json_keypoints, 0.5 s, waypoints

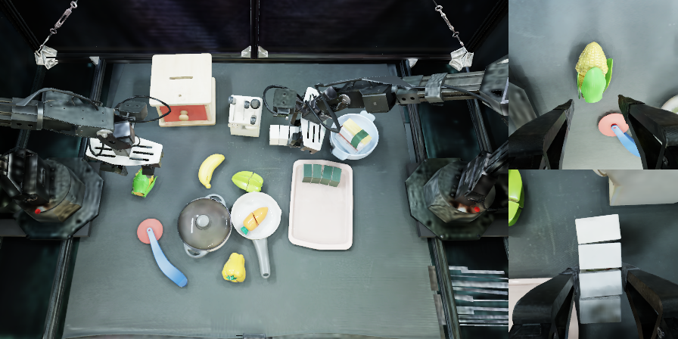R 146 -88 67, 5 47 -88, 99 -12 0, 37. L 39 270 86, 1 0 -100, -11 -99 0, 46. Camera -303 7 900, 40 -1 -92, 0 -100 1
{"right": {"points": [139.9, -144.4, 172.7, 117.9, -84.6, 67.0, 174.9, -91.7, 66.8]}, "left": {"points": [38.1, 269.7, 206.1, 35.2, 236.6, 86.1, 42.2, 302.7, 86.1]}}

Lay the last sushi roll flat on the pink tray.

{"right": {"points": [-44.9, -191.8, 185.1, -59.5, -136.7, 77.0, -13.2, -143.1, 77.6]}, "left": {"points": [38.0, 269.8, 205.9, 35.0, 236.7, 85.9, 42.1, 302.7, 85.9]}}
